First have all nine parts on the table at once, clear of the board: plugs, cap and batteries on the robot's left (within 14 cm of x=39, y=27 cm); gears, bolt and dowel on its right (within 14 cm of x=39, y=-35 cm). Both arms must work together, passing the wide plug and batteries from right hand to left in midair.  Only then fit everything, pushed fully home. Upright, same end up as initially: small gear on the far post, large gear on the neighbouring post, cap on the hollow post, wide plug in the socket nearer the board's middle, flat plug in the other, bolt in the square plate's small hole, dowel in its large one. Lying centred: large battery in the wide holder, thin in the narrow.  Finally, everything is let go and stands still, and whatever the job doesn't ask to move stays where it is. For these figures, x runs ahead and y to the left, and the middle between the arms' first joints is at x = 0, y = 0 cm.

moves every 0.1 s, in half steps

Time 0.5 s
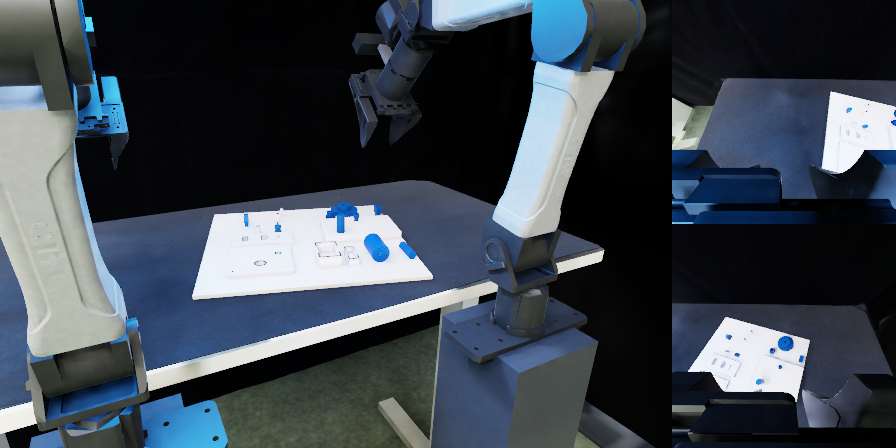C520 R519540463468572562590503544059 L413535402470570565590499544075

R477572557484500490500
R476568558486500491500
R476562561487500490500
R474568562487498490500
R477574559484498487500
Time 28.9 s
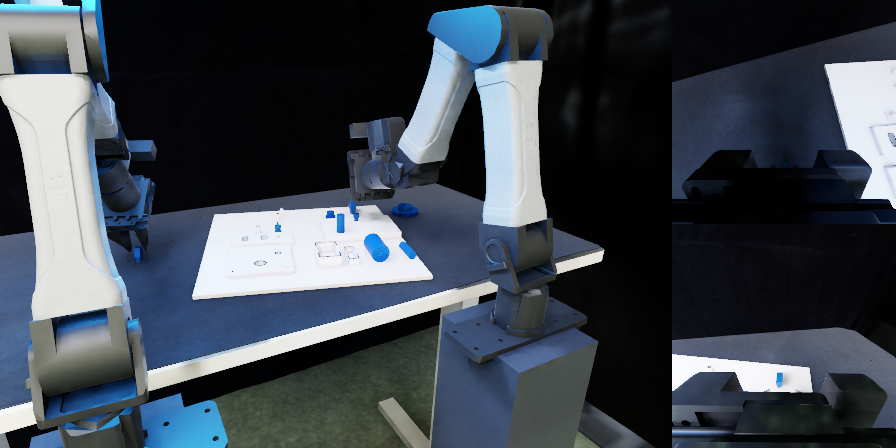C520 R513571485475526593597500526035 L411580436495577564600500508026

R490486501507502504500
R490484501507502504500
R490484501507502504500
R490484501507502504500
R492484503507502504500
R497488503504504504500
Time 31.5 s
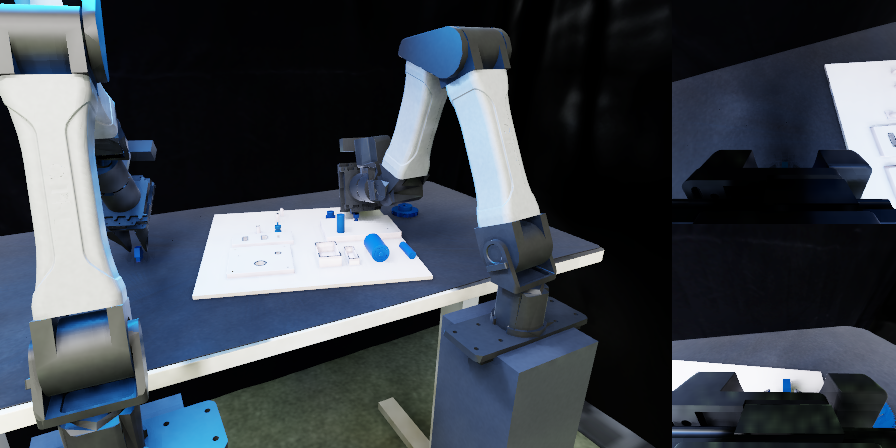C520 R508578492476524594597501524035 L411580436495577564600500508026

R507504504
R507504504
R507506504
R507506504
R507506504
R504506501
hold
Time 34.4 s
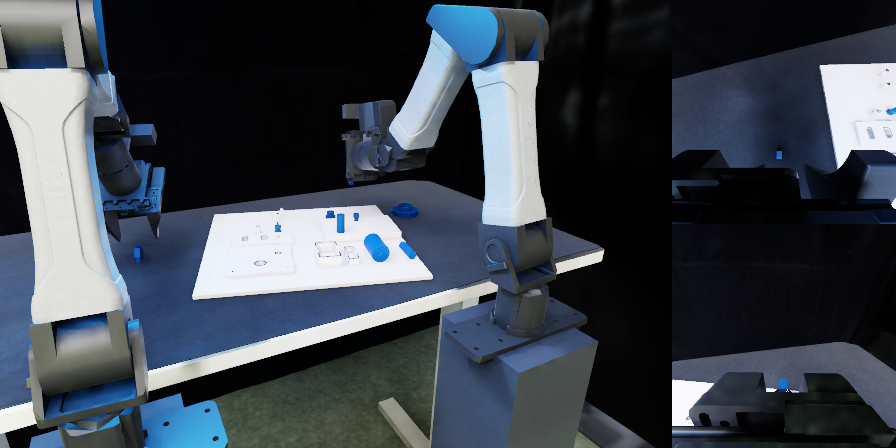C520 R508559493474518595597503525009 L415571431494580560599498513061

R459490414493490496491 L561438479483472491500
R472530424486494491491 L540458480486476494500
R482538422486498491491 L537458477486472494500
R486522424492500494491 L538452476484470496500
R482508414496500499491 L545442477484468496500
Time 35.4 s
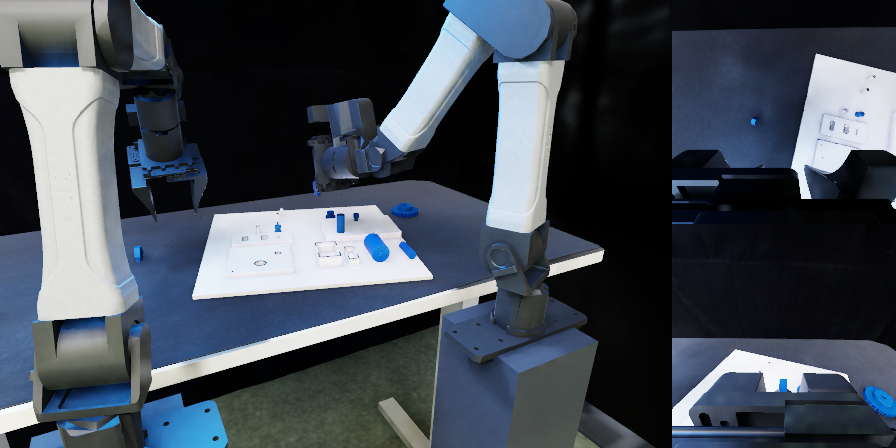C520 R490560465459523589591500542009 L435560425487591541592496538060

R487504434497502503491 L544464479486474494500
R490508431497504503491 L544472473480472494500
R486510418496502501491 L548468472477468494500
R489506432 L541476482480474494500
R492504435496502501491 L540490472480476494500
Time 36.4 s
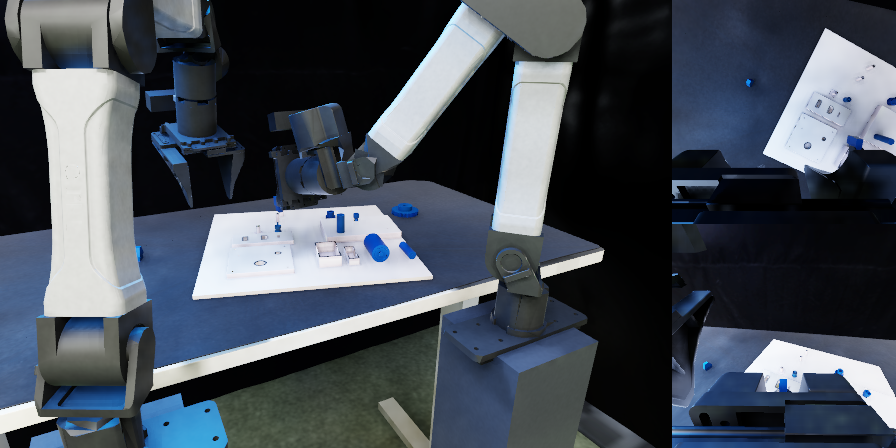C520 R475560439449522583585500552009 L452552416487596523581497559060

R490510428497504500491 L524498473496494501500
R493510439 L518496476496496501500
R492508443497504500491 L510494479
R486506443497504500491 L503486489
R476504433499502501491 L500484492
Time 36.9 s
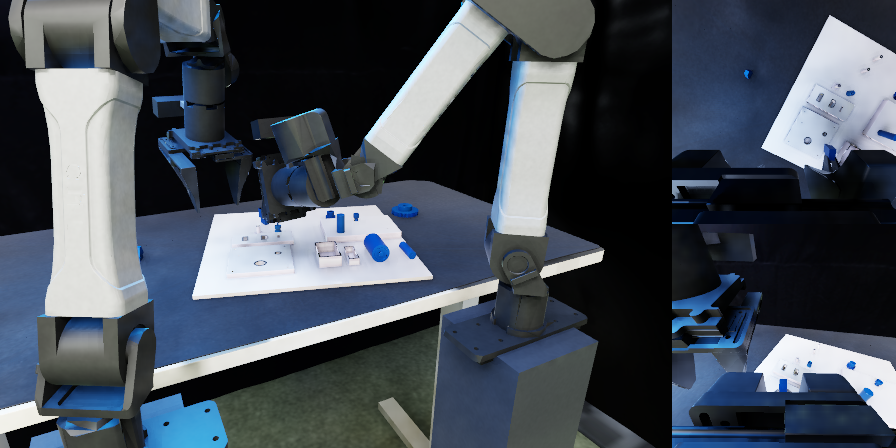C520 R469561426445523580582500557009 L455553414486597520580499559060

R477502443 L500484492
R476506445499502501491 L500484492
R479506445497504500491 L499486493
R475506441497504500491 L500490494
R477504443499502501491 L500496497
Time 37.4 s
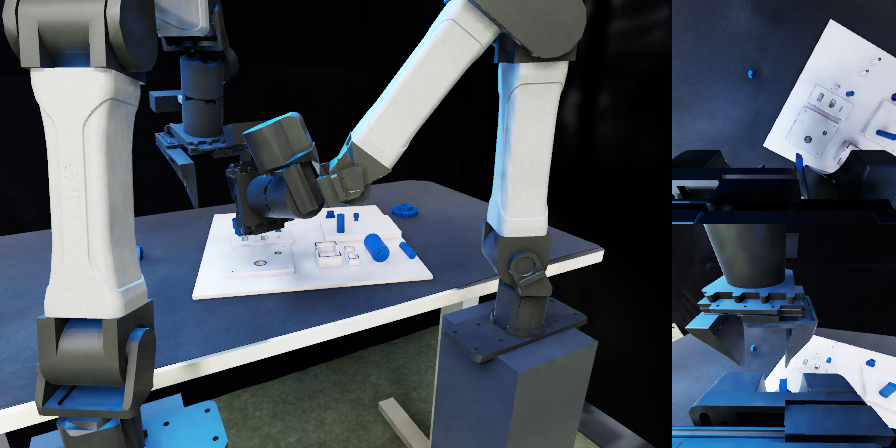C520 R462560412439523576578501562009 L454551413485597520580499560060

R477510466
R479514484500506500491
R479514493
R484508501
R487500507
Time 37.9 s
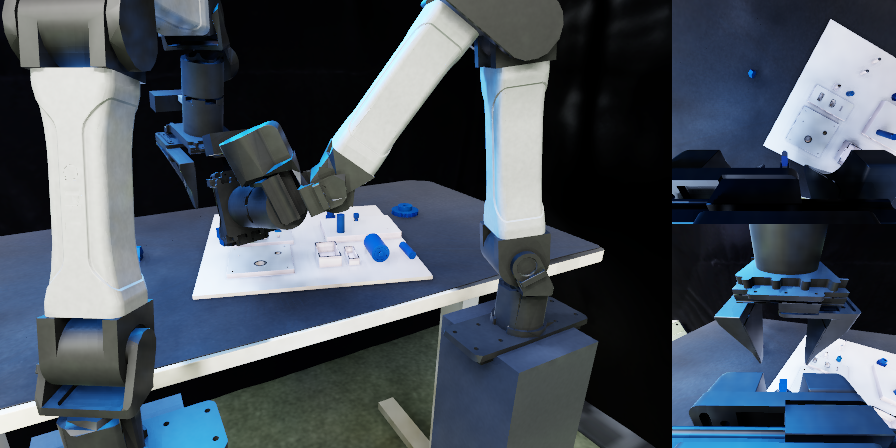C520 R457563409439524576578499563009 L455551413485597520580499560060

R489498511
R487496513
R489498517
R486498520
R486498517
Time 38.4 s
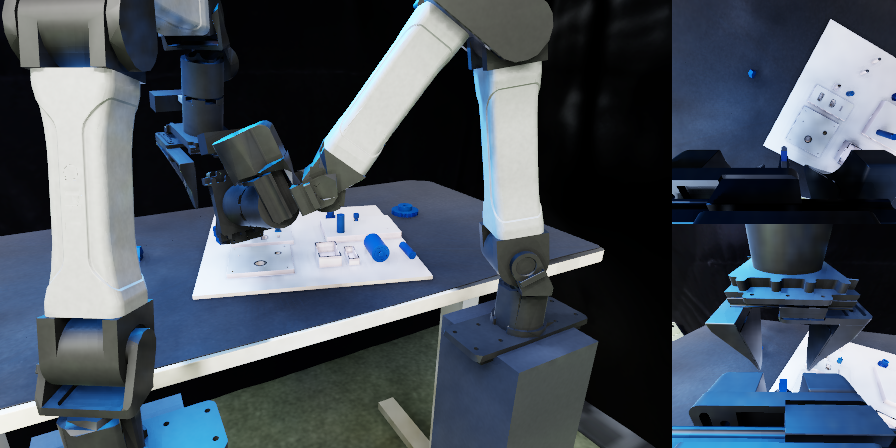C520 R455563412441524577579500561009 L455551413485597520580499560060

R487496510
R492496503
R492496500
R492496500
R493496501
R493496501
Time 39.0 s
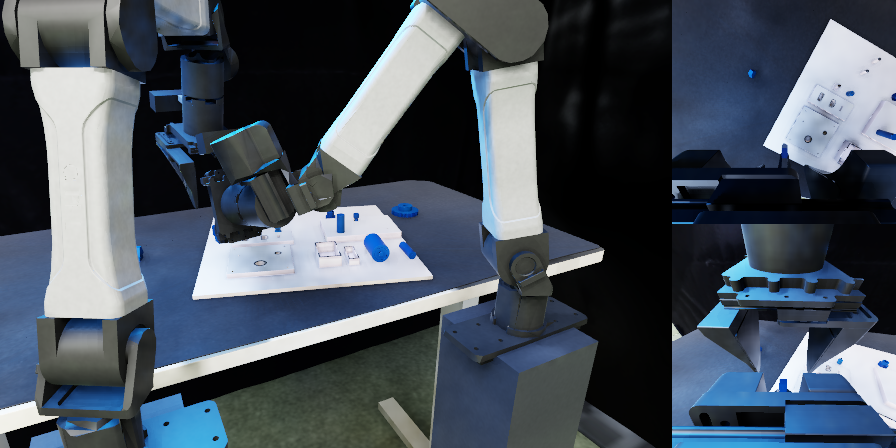C520 R454563412441524577580500560009 L455551413485597520580499560060

R496496501
R497496500
hold
hold
hold
hold
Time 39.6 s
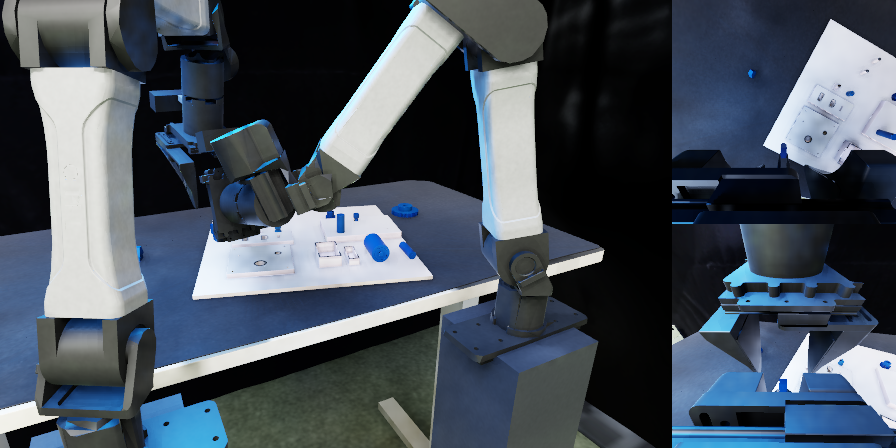C520 R454562412441523577580501560009 L455551413485597520580499560060

L499516504500500500476
L496530507500500500476
L493542510500500500489
L491542517504500499509
L493536524507500499500
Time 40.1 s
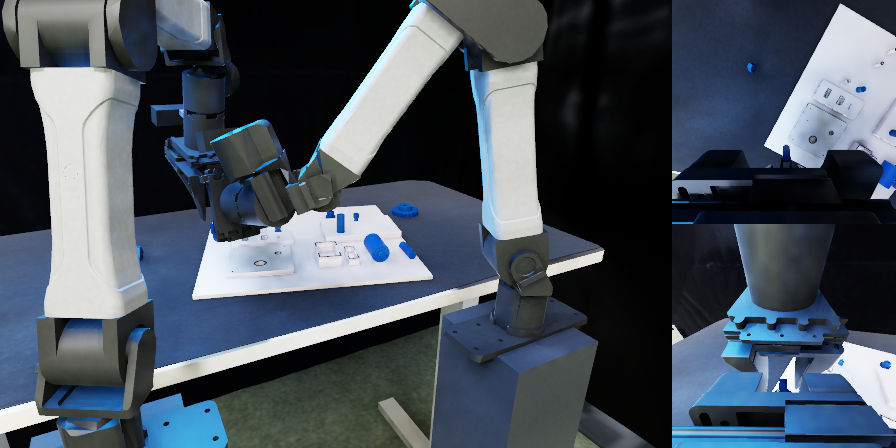C520 R454562412441523577580501560009 L454557411485597517580502560036

L493530527507500499500
L491520525507502499500
L491520523506502500500
L490524518
L491528517
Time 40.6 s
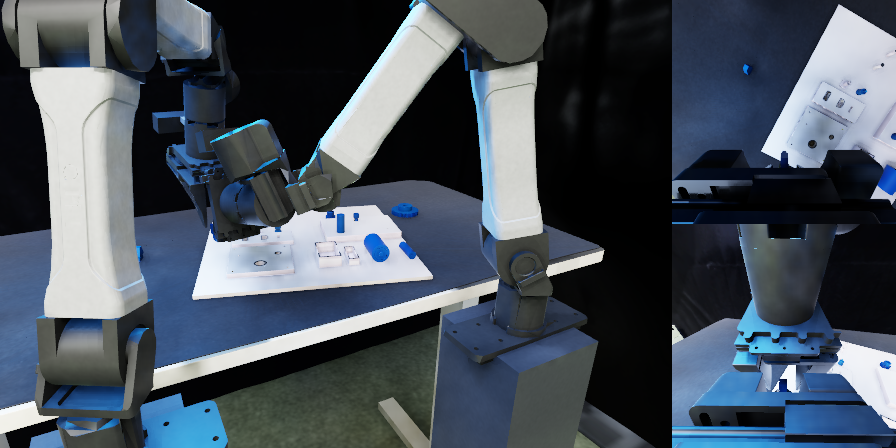C520 R454562412441523577580501560009 L454559413485597519580500560036

L490528518
L490528518
L490526516
L491524514
L493520513
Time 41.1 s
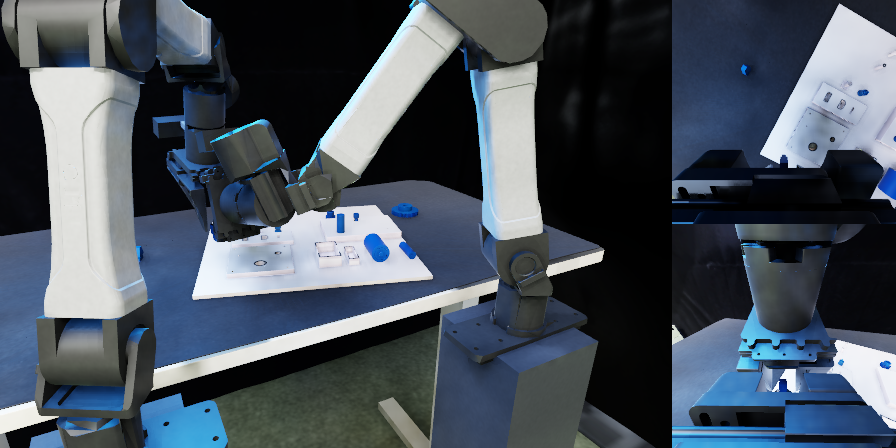C520 R454562412441523577580501560009 L454561413485597520580500560036

L493518513
L491518511
L491518511
L494518508
L497516506
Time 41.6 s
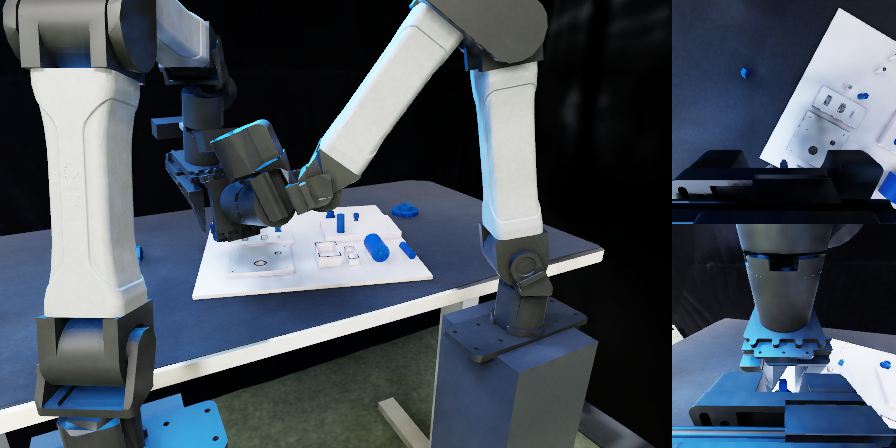C520 R454562412441523577580501560009 L453562415485597521580499560036

L500512503
L500504500
hold
hold
hold
L501500499500500500464
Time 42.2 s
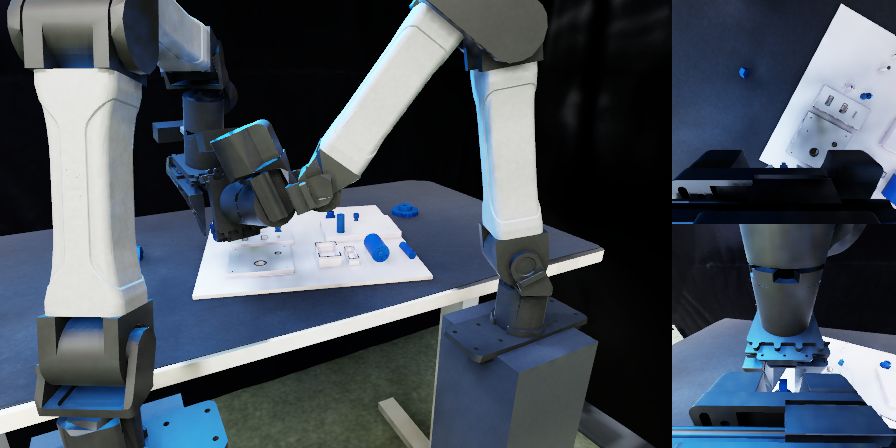C520 R454562412441523577580501560009 L453563415485597520580500560029

L501500499500500500464
L500498500500500500478
L501498501501498499491
L501498501501498499491
L501498501501498499491
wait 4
R500500500500498500528
R500500500500498500528
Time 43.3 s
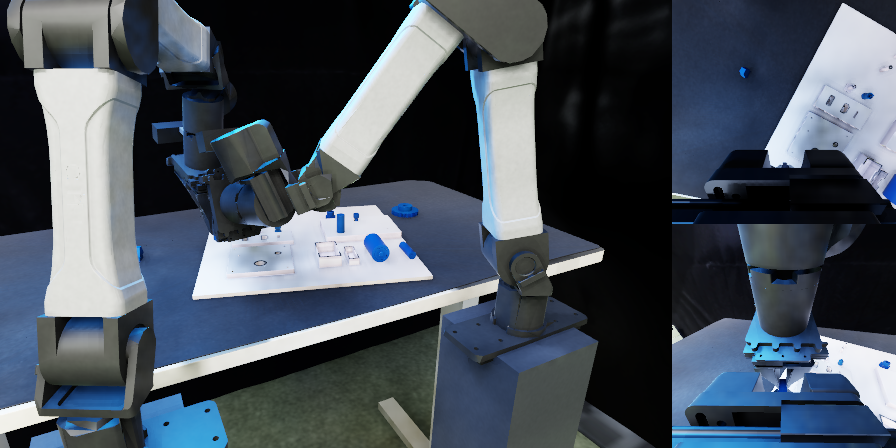C520 R454562412441523577580501561022 L452564415485597520580500560010

R500500500500498500524
hold
hold
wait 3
R516500487 L484496516
R528500472 L469494534
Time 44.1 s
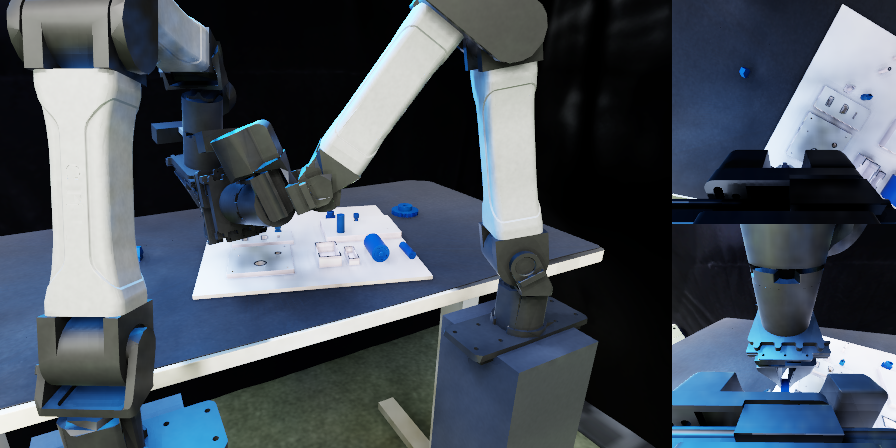C520 R454563412440523577579501561036 L452564416485597521579499561010

R557502466499506499521 L448496544499510501491
R582502466496512499521 L433502547499520501491
R582500480496516499510 L443506528497524503491
R593508506494524494500 L446512514497532503491
R602518523492528492500 L448516513500540503491
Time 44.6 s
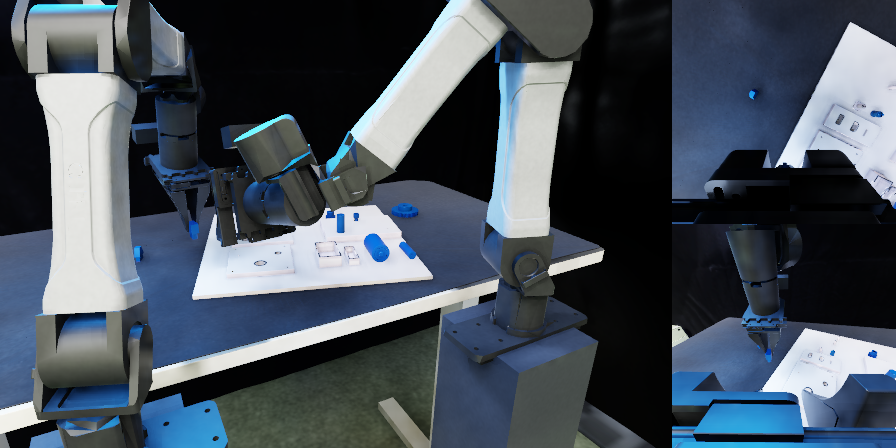C520 R464561407441525577580504560057 L440565421487597521583499556010

R613524531492530489500 L445518515501544501491
R616524534490532487500 L439526513500546503491
R619526540492534486500 L439534507499548504491
R619528543492534486500 L443538506497548503491
R624530543493532484500 L459552504500540503491
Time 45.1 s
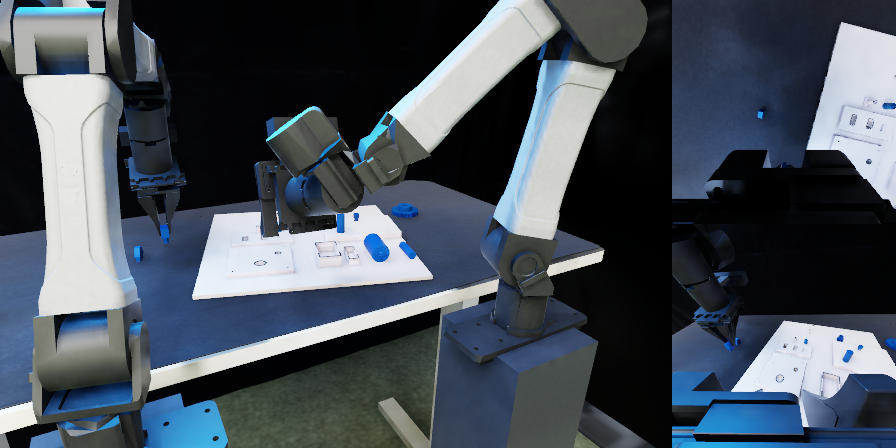C520 R480561411452532582587507548057 L428567422491596525593499537010

R626530541492532483500 L473566507503528503491
R623526538492532483500 L486576508504520504491
R622526537492530486500 L491564511503514503491
R623528533490530484500 L493552516501510501491
R622530531492528483500 L493544513497508500491
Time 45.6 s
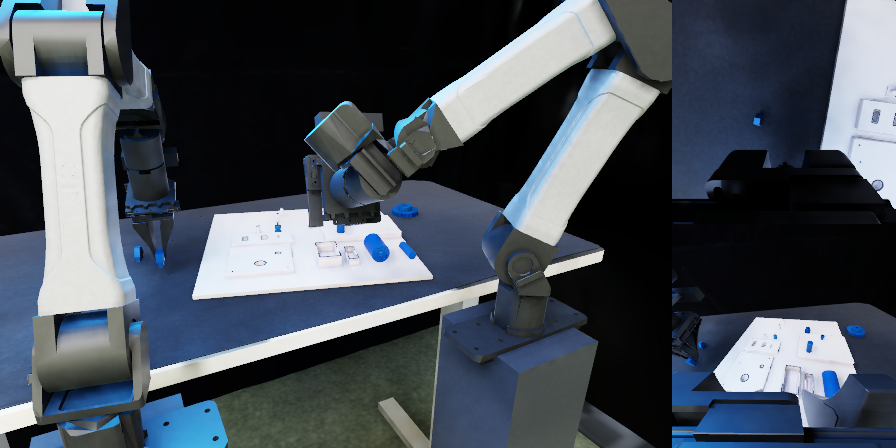C520 R499562419467538587594507532057 L426578421493596527596499529010

R589528519493520484500 L494534508494506500491
R581530513492516483500 L496526501494506500491
R575530510490514484500 L496516501496506501491
R575528513490516487500 L496510501499506501491
R568528509492514489500 L496510501
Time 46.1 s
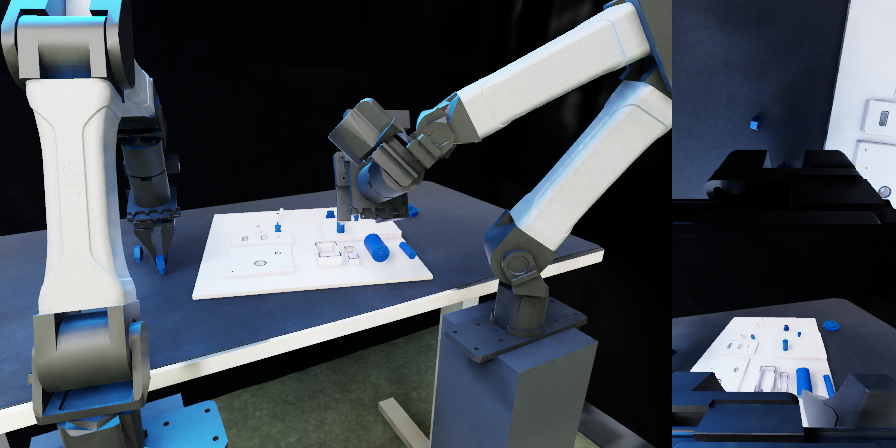C520 R510562423478541588597505522057 L426580422493597525596499528010

R558528504490510487500 L496510501
R551528500492508489500 L497510500
R540526497493506490500 L497510500
R535530496493504490500 L499506499
R533534496493504490500
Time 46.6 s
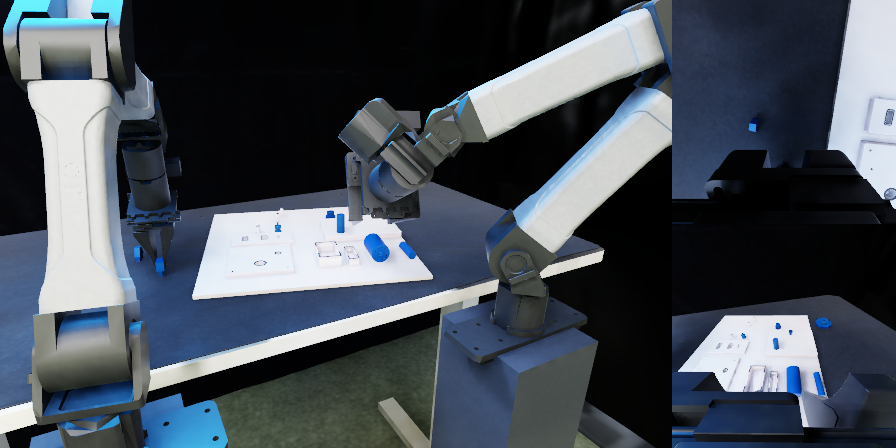C520 R515564424482544588598504518057 L426582422494597525597500526010

R534536497494504492500
R531536497494504492500
R527532499496504493500
R521524499497504494500
R516518499
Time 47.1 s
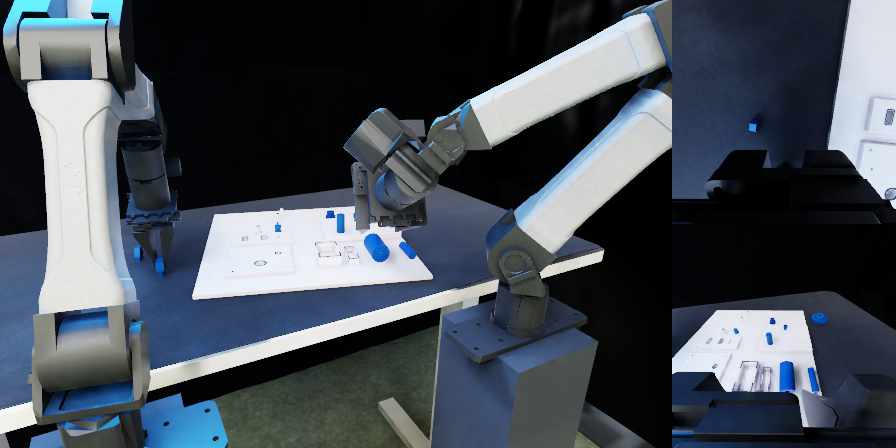C520 R518567424484546588599502517057 L426582422494597525597500526010

R513514499
R513514499
R513514499
R513514499
R511512500
R508506500
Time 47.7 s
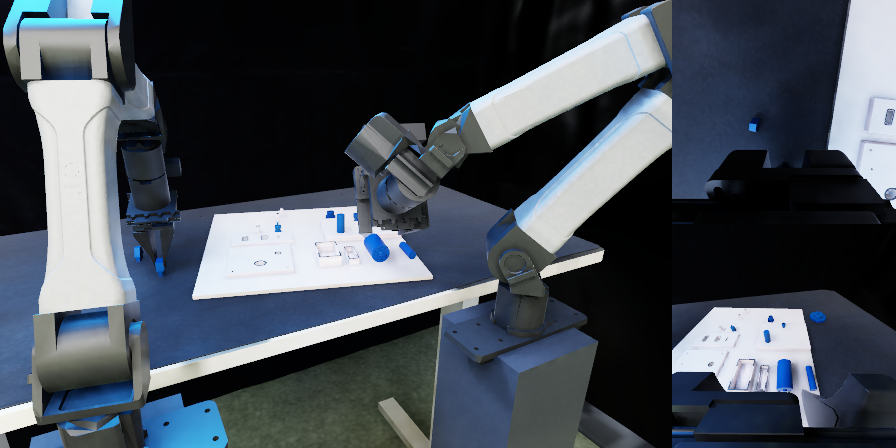C520 R519569424485546587599500516057 L426582422494597525597500526010

R503502500
hold
hold
R507510513500498500500 L500498503500500500519
R513522527500494500500 L501500501500500500519
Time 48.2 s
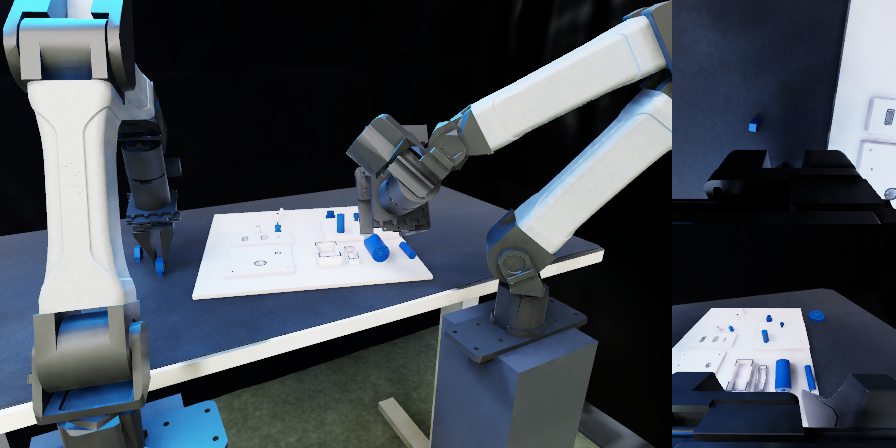C520 R521570425487547587599501515057 L426582422494597525597500526020

R506532534501492499500 L500500503500500500518
R487528530501488499500 L500498503
R469518525503484500500 L501498501
R467512521503486503500 L500498503
R472510517503490503500
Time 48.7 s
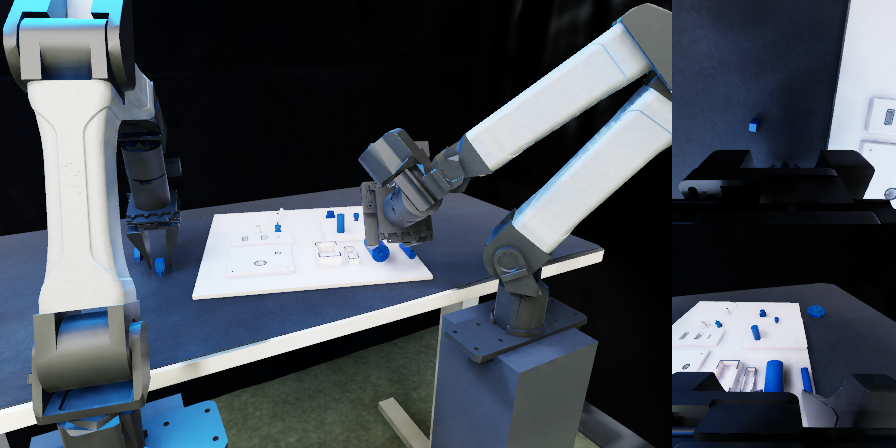C520 R522577430486548587599500516057 L426582422494597525597500526029

R476510513504492501500 L501498501
R479510513503492500500 L500498500
R483512511503494500500 L499498501
R484512513503494500500 L499500501
R484510510503494500500 L500498503
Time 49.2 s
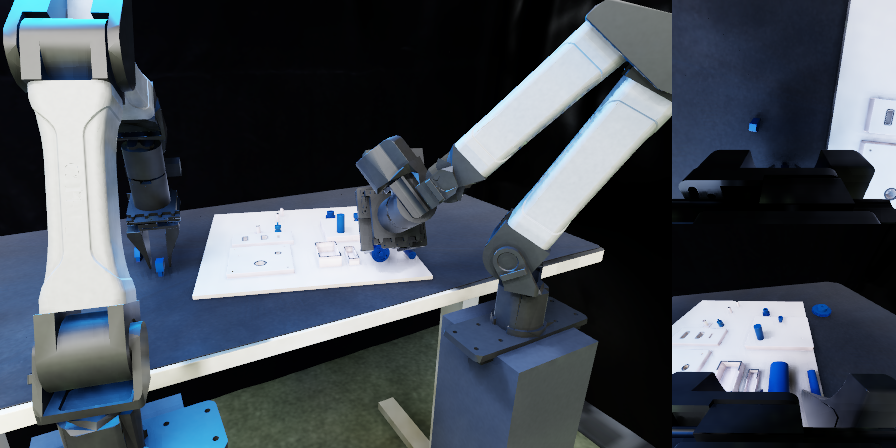C520 R520580432484548587598501517057 L426582422494597525597500526029

R489506508 L500500500
R489500506
R490498504
R493500504
R494502503501496496500
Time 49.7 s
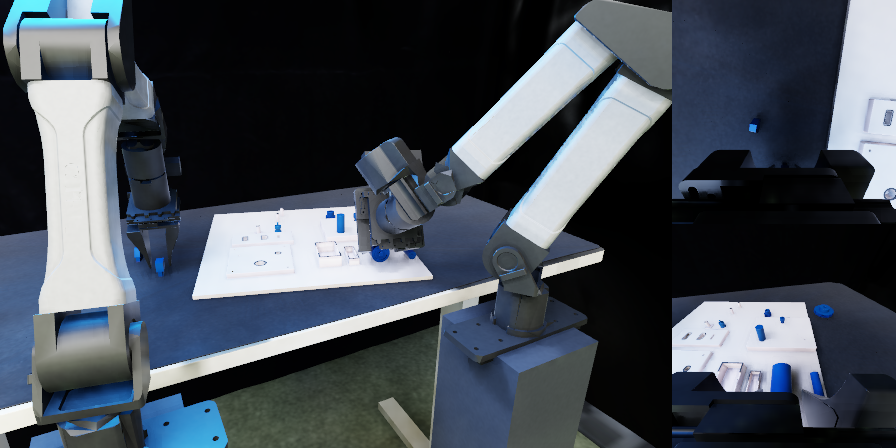C520 R519580432483547587598502518057 L426581422494597525597500526029

R496502501
hold
hold
hold
hold
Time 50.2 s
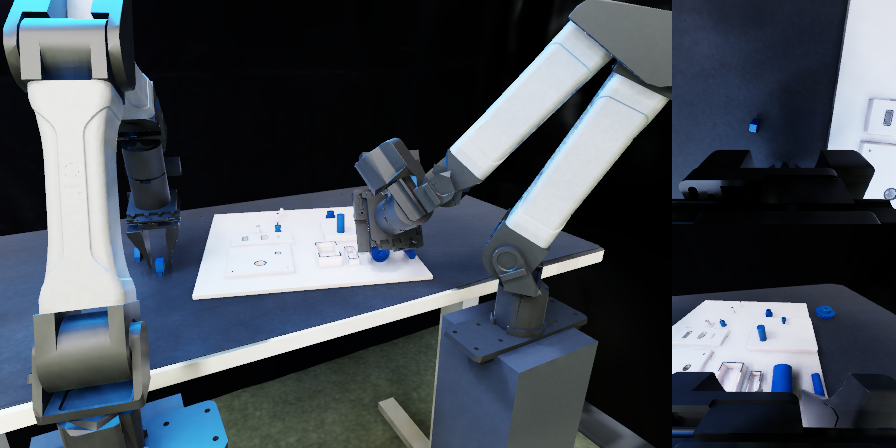C520 R519580433482546587598501519057 L426581422494597525597500526029

hold
R500500500500500500460
R500500500500500500460
R500500500500500500460
R500500500500500500472
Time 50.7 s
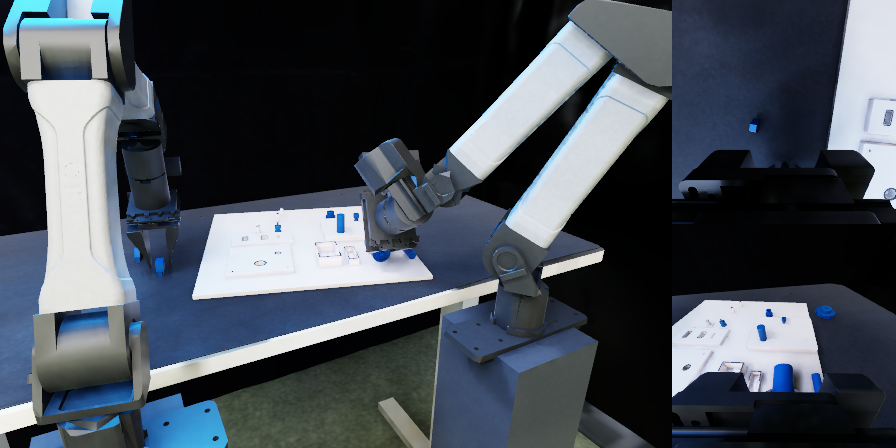C520 R519580433482546587598501520029 L426581422494597525597500526029

R500500500500500500472
R500500500500500500472
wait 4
R500476500 L501478496
R500454500 L503454494
R490436501500490500490 L511432494503506500528
R479422504500480500490 L517412497508512500528
R473438504500466497490 L527418499516526501516
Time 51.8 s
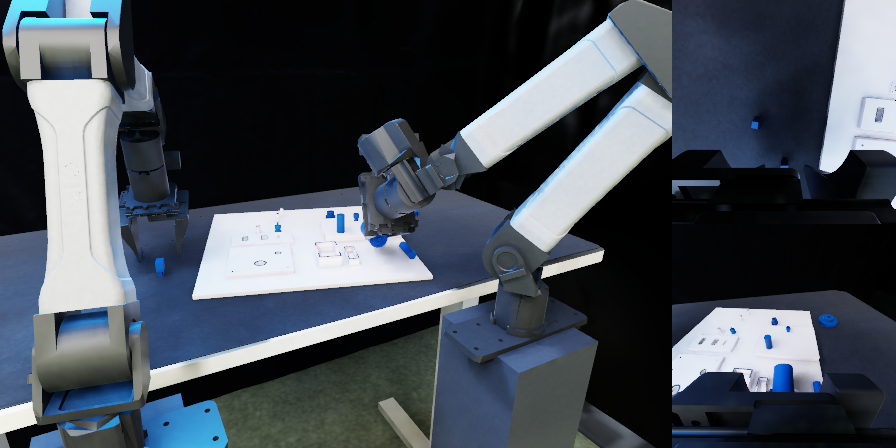C520 R516572433476545586597503525029 L426577421495597524597499524058

R476460501499456496490 L531420500524538501500
R475476497499448493490 L540428506530548501500
R467478496500442494490 L544442504530552501500
R459476496501440496490 L544456510531554503500
R453472496503438500490 L544460516534556503500
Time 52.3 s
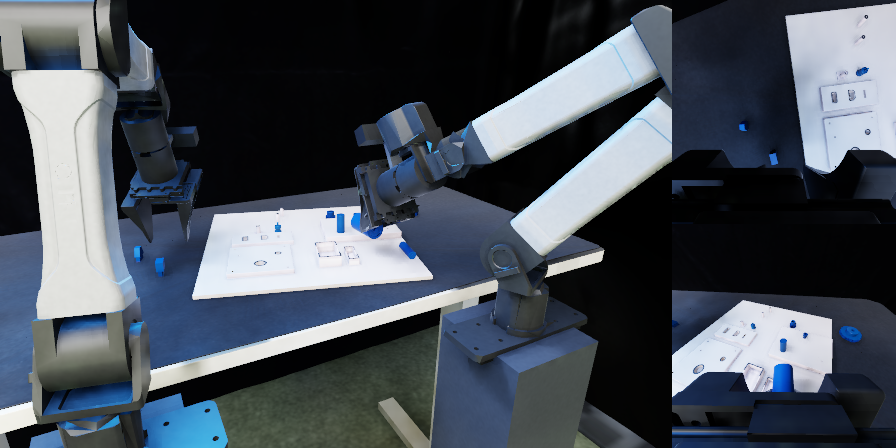C520 R514570434456549575586500550029 L432569421504594535600496499057

R448464499504436504490 L544456518537556503500
R445458501506436506490 L542450523538556501500
R441454503507436507490 L544448524538554499500
R441450503508436508490 L545448523538556496500
R443450503508436508490 L548452520537556492500
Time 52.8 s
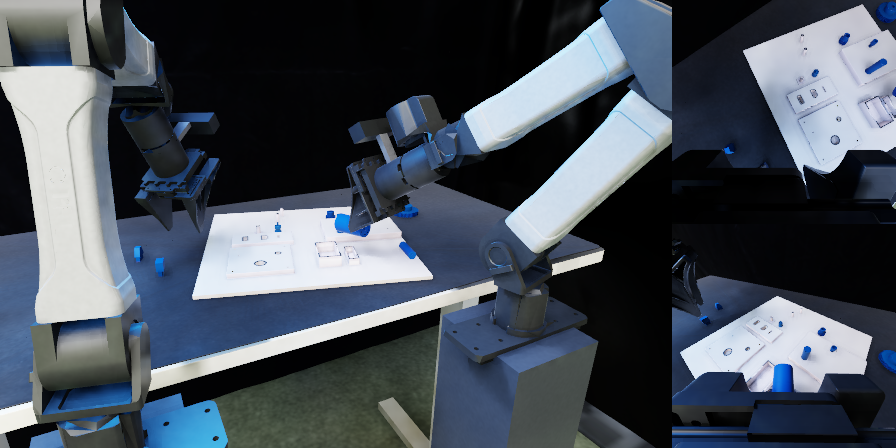C520 R508569433434551555564502577029 L438566424519587546595496468057

R446450503508438508490 L549452516535556490500
R448452501508438508490 L549452516535556490500
R453458499507438507490 L548452511535556490500
R458464497506438506490 L547450510535556490500
R462468493504438504490 L548450509534556489500
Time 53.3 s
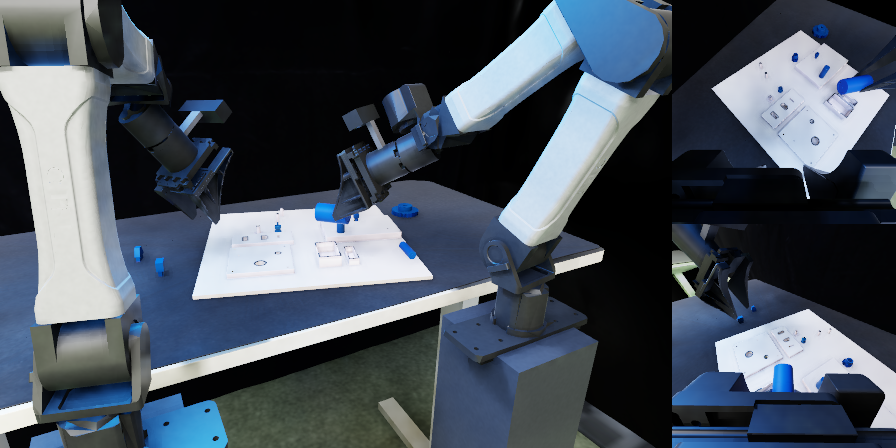C520 R500564435417547529534501594029 L446562426542577547579494439057

R465472490503440503490 L547448507534554486500
R467472487501440501490 L545448506531554483500
R470476487500440500490 L544448504527554482500
R472478486500442500490 L542450506523554480500
R465482482497448500490 L545462503518554479500
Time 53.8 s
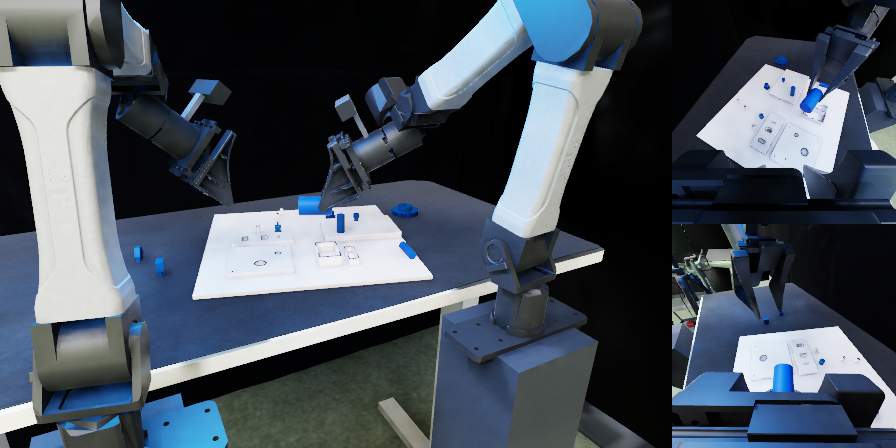C520 R493561436412547499499499600029 L454555430564564542556499417057

R458482477497454500490 L545474494511554477500
R448486473497470500490 L544478487509552477500
R441486472497480500490 L542476486510552476500
R458488474497490500490 L533478482507538482500
R475486494 L538478482507532484500
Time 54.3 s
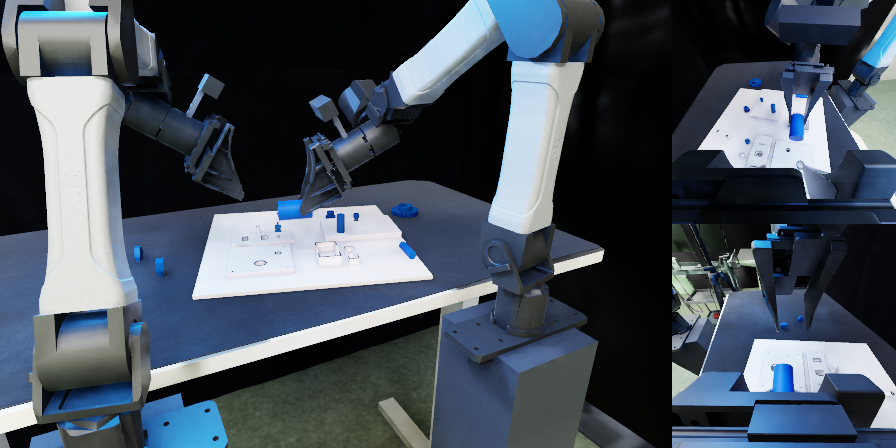C520 R485561431414547483481501598029 L460552431581553525530499405057

R487482510 L540478483506528486500
R490482513 L542478492506526489500
R490482513 L541482496504520490500
R491484511 L542488492503514494500
R496492510 L537490492500508497500
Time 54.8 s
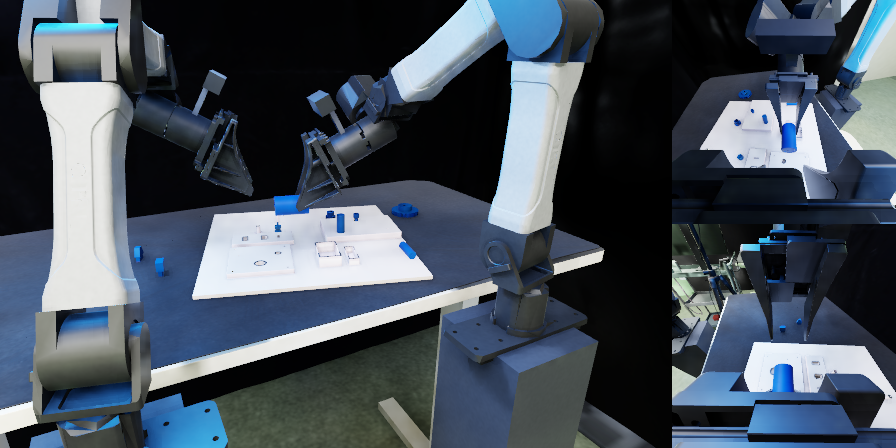C520 R483559432413546483482500598029 L465550431586548517519500402057

R499498507 L531490494
R501502504 L527490499
R500504503 L525490500
R500502503 L523490503
L518490501
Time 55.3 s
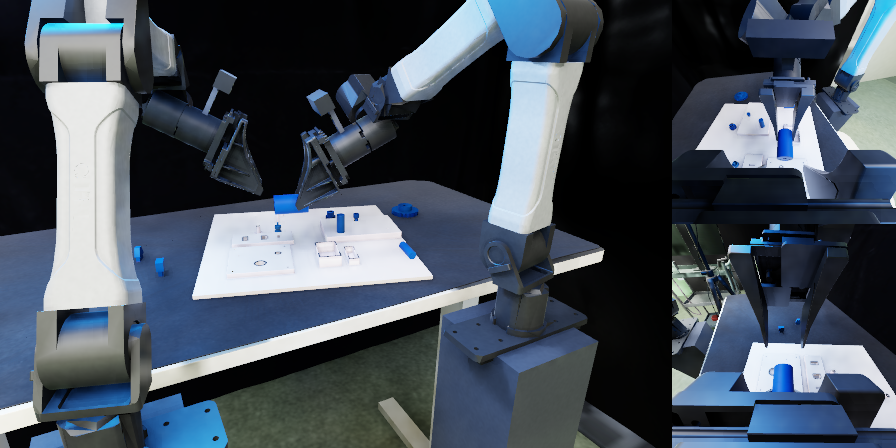C520 R483559433413546484483500598029 L469550431587548515518498402057

L514490500
L510490499
L508490497
L508490497
L508490497
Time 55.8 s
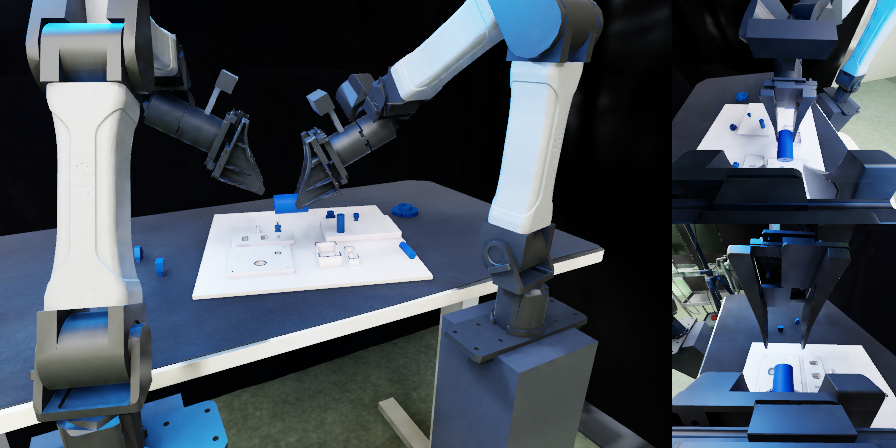C520 R483559433413547485483500599029 L469550431587547515518498402057

L508490497
L507488496
L503486497
L501486499
L500488500
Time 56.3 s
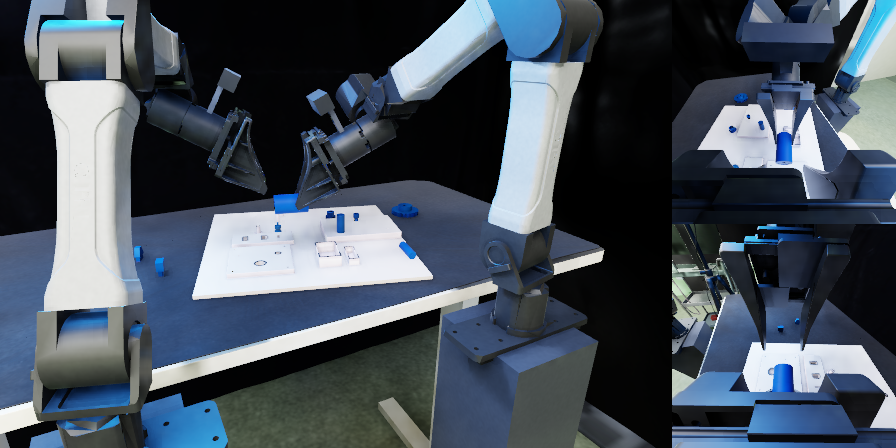C520 R483559433413547485483500599029 L471549431587547515517499402057

L499496499
hold
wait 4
L508514503500500497500
L520526506
L528534509500502497500
